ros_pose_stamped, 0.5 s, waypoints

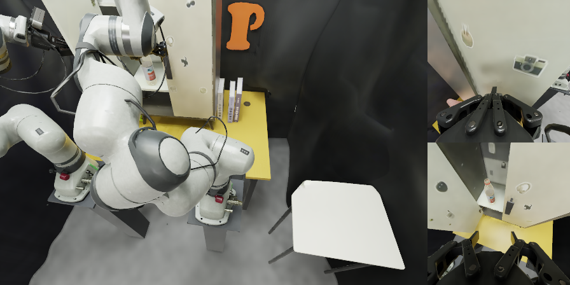R 340 -12 632, 47 19 -86, 36 -93 -1, 81. L 360 299 634, 40 -75 -53, -88 -47 0, 0. Camera -384 -383 1105, 59 9 -80, 15 -99 0
right_pose: {position: {x: 0.3401, y: -0.0117, z: 0.6320}, orientation: {x: -0.949, y: -0.175, z: -0.256, w: 0.053}}
right_gripper: {position: 0.0807}
left_pose: {position: {x: 0.3603, y: 0.2993, z: 0.6338}, orientation: {x: 0.750, y: -0.449, z: 0.416, w: 0.252}}
left_gripper: {position: 0.0004}

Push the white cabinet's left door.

right_pose: {position: {x: 0.3430, y: -0.0109, z: 0.6285}, orientation: {x: -0.949, y: -0.176, z: -0.257, w: 0.049}}
right_gripper: {position: 0.0802}
left_pose: {position: {x: 0.3593, y: 0.2926, z: 0.6331}, orientation: {x: 0.750, y: -0.449, z: 0.416, w: 0.252}}
left_gripper: {position: 0.0000}
